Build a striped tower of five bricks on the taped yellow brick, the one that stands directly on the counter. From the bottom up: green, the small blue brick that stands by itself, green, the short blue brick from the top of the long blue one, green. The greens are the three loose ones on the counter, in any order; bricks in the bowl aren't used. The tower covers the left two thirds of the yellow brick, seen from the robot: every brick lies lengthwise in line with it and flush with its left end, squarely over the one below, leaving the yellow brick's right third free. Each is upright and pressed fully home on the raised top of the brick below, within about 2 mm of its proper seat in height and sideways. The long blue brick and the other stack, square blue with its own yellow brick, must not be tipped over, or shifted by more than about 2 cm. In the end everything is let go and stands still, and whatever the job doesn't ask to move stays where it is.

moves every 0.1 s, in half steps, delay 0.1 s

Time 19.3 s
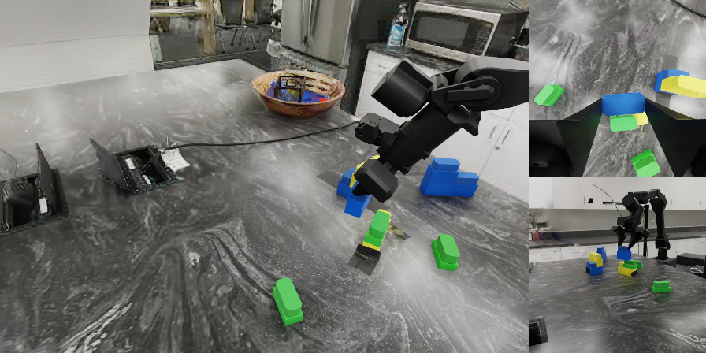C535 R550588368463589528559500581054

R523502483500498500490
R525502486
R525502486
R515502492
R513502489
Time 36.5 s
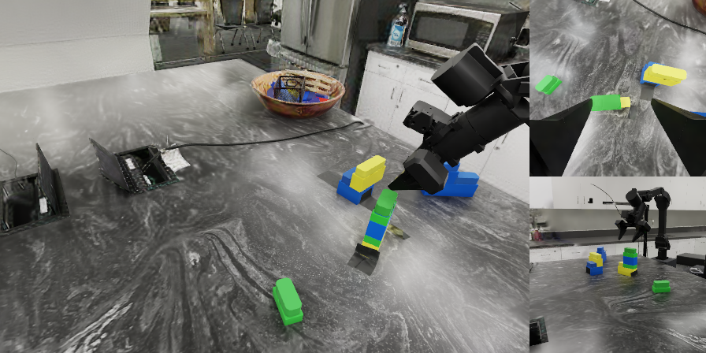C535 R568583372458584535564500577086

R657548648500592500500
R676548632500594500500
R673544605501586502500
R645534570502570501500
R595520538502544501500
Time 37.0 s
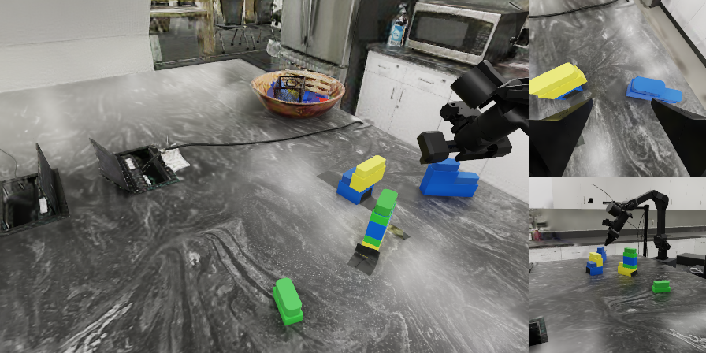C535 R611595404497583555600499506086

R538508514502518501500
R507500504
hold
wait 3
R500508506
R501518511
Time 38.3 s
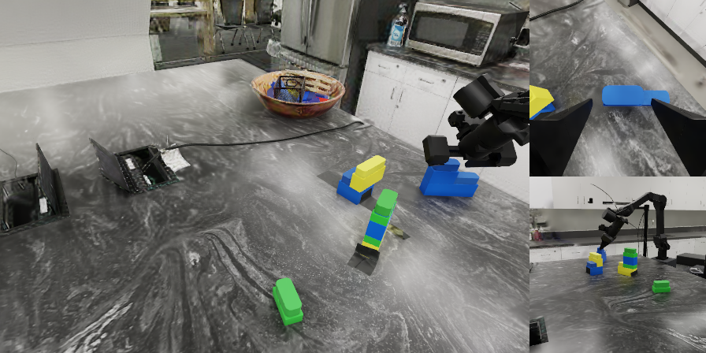C535 R615602410501583556600500498086

R499524512
R500518506
R499514504498500499492
R500518506498500499492
R501512504500500500460
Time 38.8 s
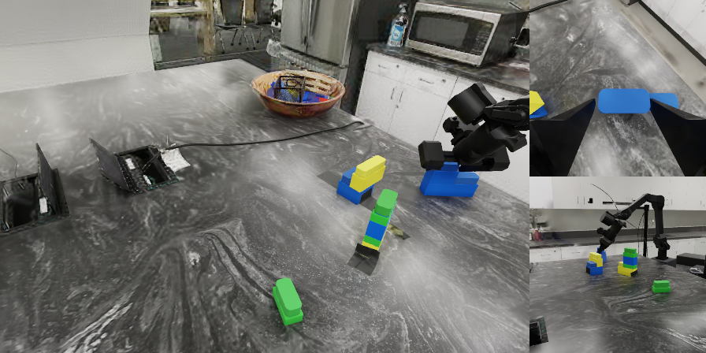C535 R615606412502583556600499498077

R499504502500500500460
R501502498500500500460
R499502498500498500460
R500502500500500500460
R500502500498500499460
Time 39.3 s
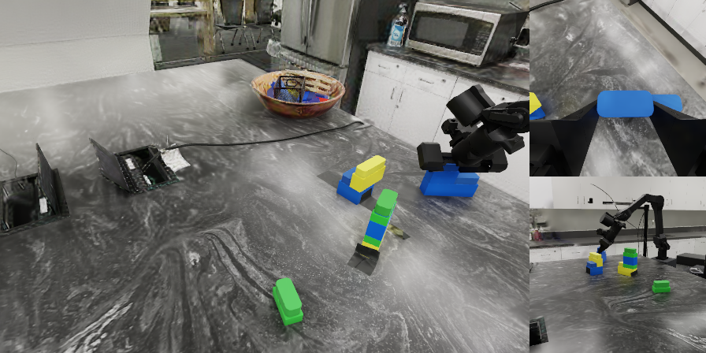C535 R615607412501583556600500498059

R500492500
R501484498
R500476500
R500476500
R498474499
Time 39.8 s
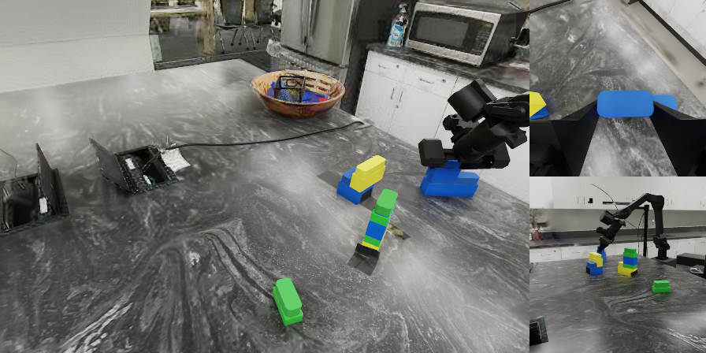C535 R615604412501583555600499499059

R496476499
R497476497
R495478495
R498484499
R500494500
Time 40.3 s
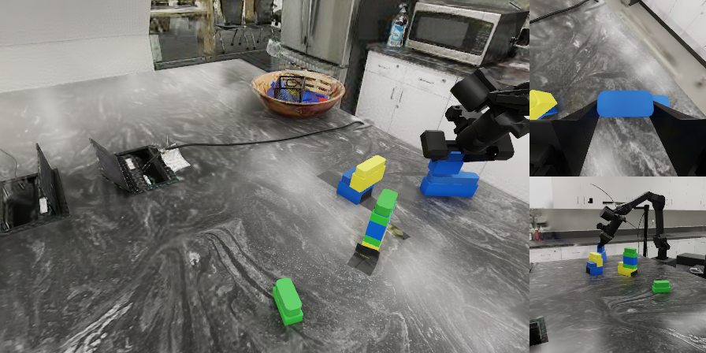C535 R614598411501583555600499499059

hold
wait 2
R480494497500492500490
R422480481500470500490
R354464457498442499490
R302448422498420499490
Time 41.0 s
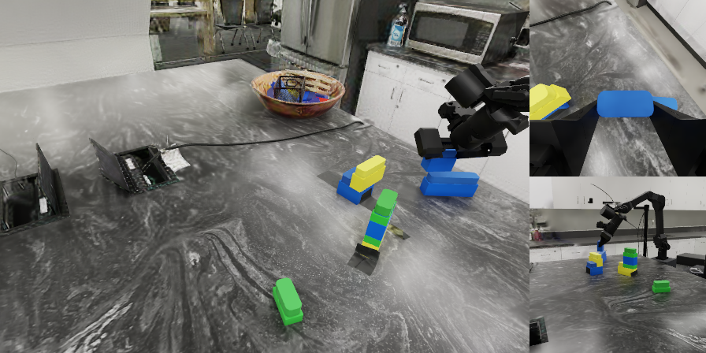C535 R600594408491583554598499518059

R283440383498408499490
R289438352500404500490
R322444340502412501490
R367454354502428501490
R425472403502456501490
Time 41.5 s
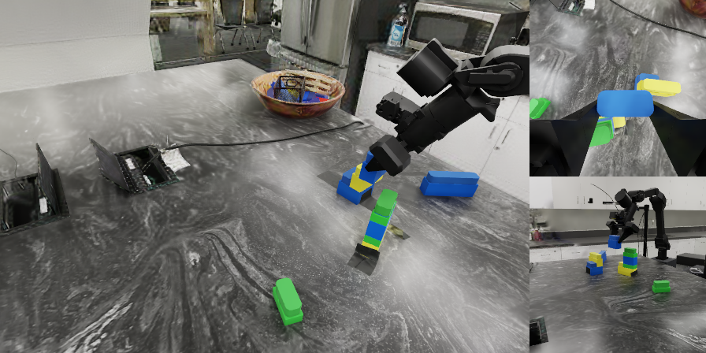C535 R552581374455584532558500581059

R471490461502482501490
R495502495
R502500501
hold
hold
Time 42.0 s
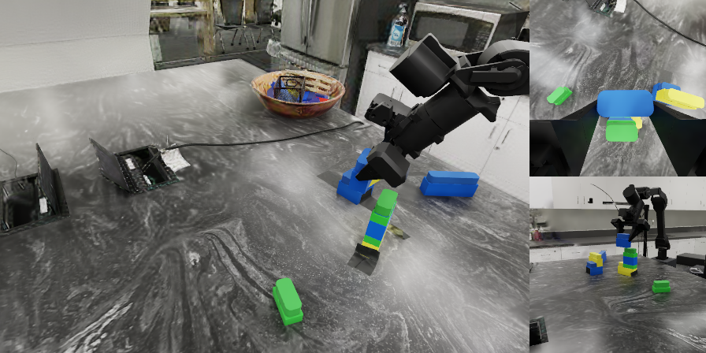C535 R549579369453583529552499586059

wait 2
R510502494
R519502491
R522504487
R523504485
R523504485
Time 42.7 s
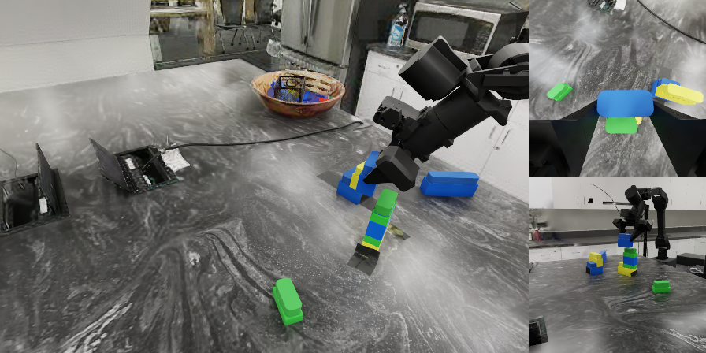C535 R553580367453583529552499586059

R523506485
R523504485
R523504485500502500490
R518506486
R517508490
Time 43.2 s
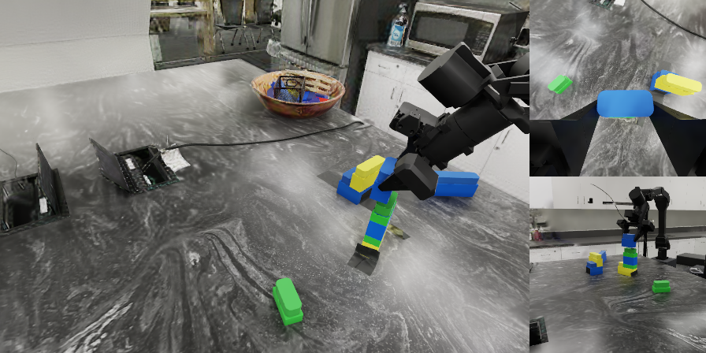C535 R559581363453583530552499585059

R510510492
R503512495
R502512499
R502514501
R500516500
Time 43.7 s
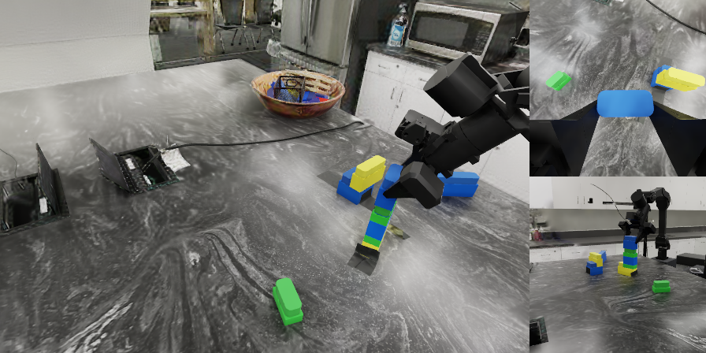C535 R560583362453583530552499585059

R500516500
R500518500
R501518498
R501518498
R501518498
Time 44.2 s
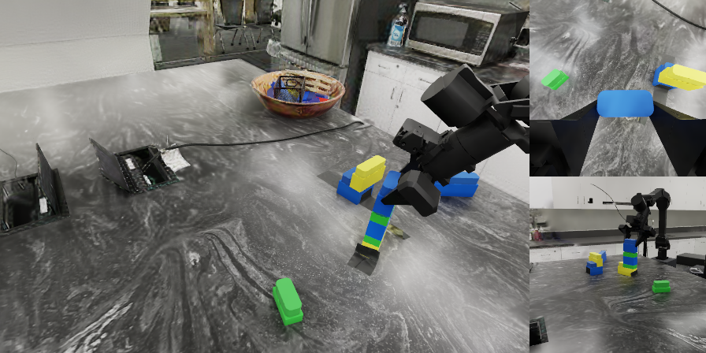C535 R560587362453583530552499585059

R500512500
R500506500
R502506499499500498529
R502504501499500498529
R501500498498500499527
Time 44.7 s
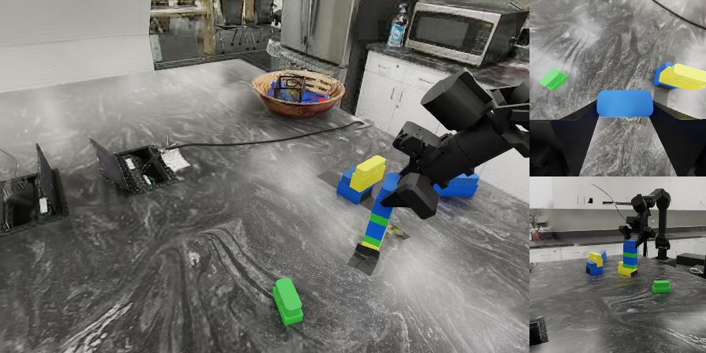C535 R560589362453583530553499585080

R501494498500500500506
R500484500
R500476500
R500472500
R500474500
